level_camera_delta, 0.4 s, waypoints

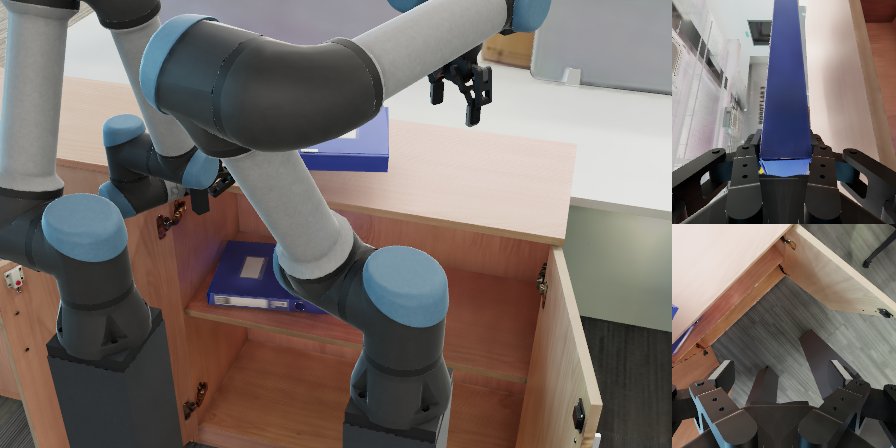R 192 596 1232, 3 100 3, 52 1 -85, 85. L -192 829 1505, 78 0 63, 0 100 0, 35. Camera 1336, 0 55 83, 100 0 0

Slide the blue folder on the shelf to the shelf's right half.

R500500500 L502486509500497500466
